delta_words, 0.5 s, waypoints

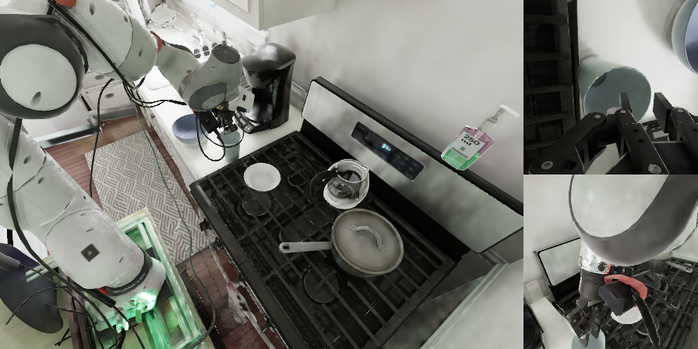R -142 615 707, -16 95 28, -56 -32 76, 29. Camera 793, 0 78 62, 100 0 0

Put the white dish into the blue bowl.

R right 121 down 34 near 202 tipaway 9 cw 23 tipleft 4 open 1
